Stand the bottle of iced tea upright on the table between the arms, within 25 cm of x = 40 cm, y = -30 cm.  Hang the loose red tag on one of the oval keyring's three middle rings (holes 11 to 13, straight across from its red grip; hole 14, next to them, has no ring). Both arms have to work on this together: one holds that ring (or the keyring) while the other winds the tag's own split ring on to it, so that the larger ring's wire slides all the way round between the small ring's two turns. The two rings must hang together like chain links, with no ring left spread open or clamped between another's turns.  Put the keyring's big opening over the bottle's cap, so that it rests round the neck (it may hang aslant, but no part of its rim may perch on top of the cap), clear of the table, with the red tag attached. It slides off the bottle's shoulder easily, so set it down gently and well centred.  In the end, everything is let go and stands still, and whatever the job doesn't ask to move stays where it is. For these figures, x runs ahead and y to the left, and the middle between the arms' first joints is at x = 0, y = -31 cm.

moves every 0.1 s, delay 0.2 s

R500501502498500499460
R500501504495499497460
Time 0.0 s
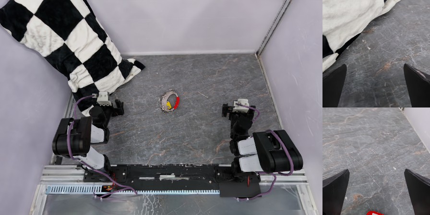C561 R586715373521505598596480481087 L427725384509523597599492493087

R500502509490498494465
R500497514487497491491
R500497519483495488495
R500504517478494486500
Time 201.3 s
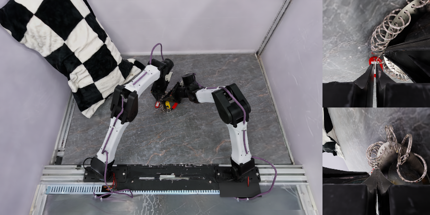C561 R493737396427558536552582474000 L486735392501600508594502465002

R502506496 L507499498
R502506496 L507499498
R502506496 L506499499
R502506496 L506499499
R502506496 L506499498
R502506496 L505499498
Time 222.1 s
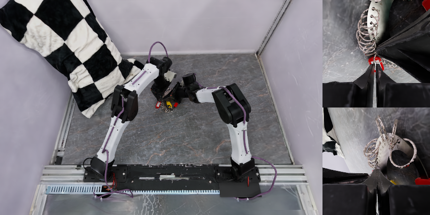C561 R493737396426558535552582474000 L488735392512599500583490445002

R503514494 L506494493496502494500
R503514494 L506492493496502494500
R503514494 L506492493496502494500
R503514494 L506491493496502494500
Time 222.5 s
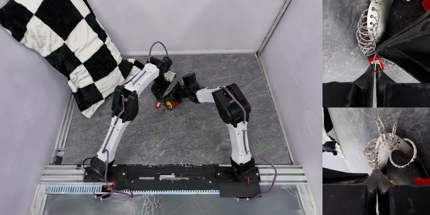C561 R493737396426558535552582474000 L488735392512599499583489445002

R503514494 L506491493496502494500
R503514494 L506491493496502494500
R503514494 L506491493496502494500
R503514494 L506491493496502494500
R503514494 L506491493496502495500
R503514494 L506491493496502495500
R503514494 L506491493496502495500
R503514494 L506491493496502494500
R503514494 L506491493496502494500
R503514494 L506491493496502494500
R503514494 L506491493497502494500
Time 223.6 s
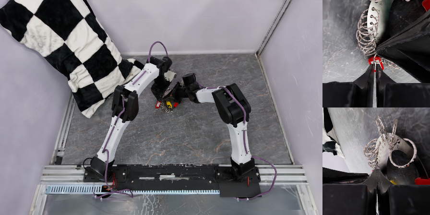C561 R493737396426558535552582474000 L488735392512599499583489445002

R503514494 L506491493496502495500
R503514494 L506491493497502495500
R503514494 L506490493497502495500
R503514494 L505488494497502494500
R503514494 L505487494497502494500
R503514494 L505486494497502494500
R503514494 L505486494497502495500
R503514494 L505486494497502495500
R503514494 L505486494497502495500
R503514494 L505486494497502494500
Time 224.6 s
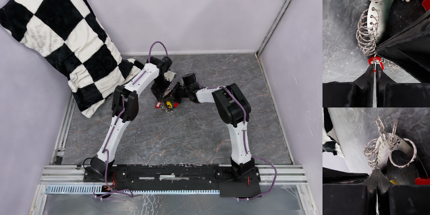C561 R493737396426558535552582474000 L488735392512599498583489445002

R503514494 L505486494497502494500
R503514494 L505486494497502494500
R503513494 L505486494497502494500
R503514494 L505486494497502494500
R503514494 L505486494497502494500
R503514494 L505486494497502494500
R503514494 L505486494497502494500
R503514494 L505486494497503494500
R503514494 L505486494497502494500
R503514494 L504486493497502494500
R503514494 L504486492497502494500
R503514494 L503486491497502494500
R503514494 L502486490497502494500
R503514494 L502486490497502495500
R503514494 L502485490497503495500
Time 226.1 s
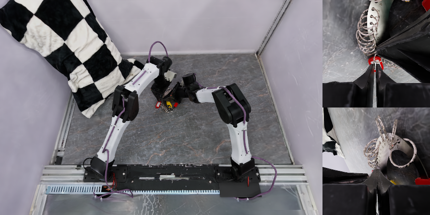C561 R493737396426558535552582474000 L488735392513599498583489445002

R503514494 L502485490497503495500
R503513494 L502485490497503495500
R503514494 L502486490497503495500
R503514494 L502485490497503495500
R503514494 L502485490497503495500
R503514494 L502485490497503495500
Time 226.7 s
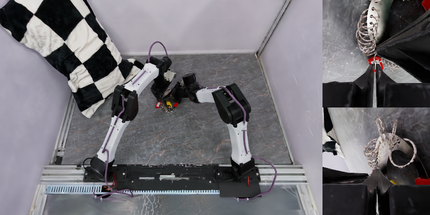C561 R493737396426558535552582474000 L488735392513599498583488445002

R503514494 L502485490497502495500
R503514494 L502485490497502495500
R503514494 L502485490497502495500
R503514494 L502485490497502496500
R503514494 L502485490497502496500
R503514494 L502487491497502496500
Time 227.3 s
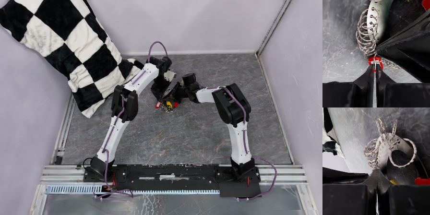C561 R493737396426558535552582474000 L488735392513599499583488445002

R503514494 L501488492497502496500
R503513494 L501490494497502496500
R503514494 L500492495497502497500
R503514494 L500494496498502497500
R503514494 L499496498498501497500
R503514494 L499498499498501498500
R503514494 L498499501
R503514494 L499499502
R503514494 L499500503
R503514494 L500500504
R503514494 L501499505
R503513494 L500500505
R503514494 L500499505
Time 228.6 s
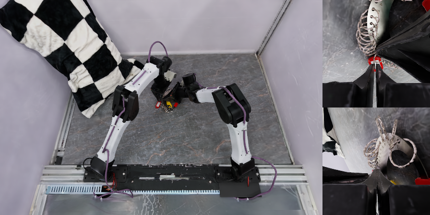C561 R493737396426558535552582474000 L488735392513599497583488446002

R503514494 L500499505500501497500
R503514494 L500499505500501497500
R503514494 L500499505500501497500
R503514494 L500499505500501497500
